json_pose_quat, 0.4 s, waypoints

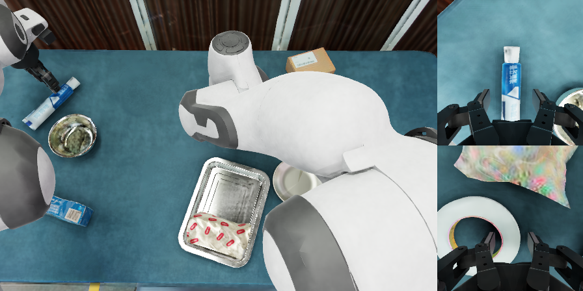R 592 -33 24, -1 1 -100, -100 -4 1, 46. L 682 456 91, 0 1 -100, -60 -80 0, 58. Camera 198 -21 831, 37 1 -93, 0 -100 -1
{"right": {"position": [0.592, -0.033, 0.024], "rotation": [0.001, 0.720, -0.694, -0.006], "gripper": 0.046}, "left": {"position": [0.682, 0.456, 0.091], "rotation": [0.002, -0.948, 0.319, 0.003], "gripper": 0.058}}

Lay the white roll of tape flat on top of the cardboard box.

{"right": {"position": [0.593, -0.033, 0.012], "rotation": [0.003, 0.717, -0.697, -0.004]}}
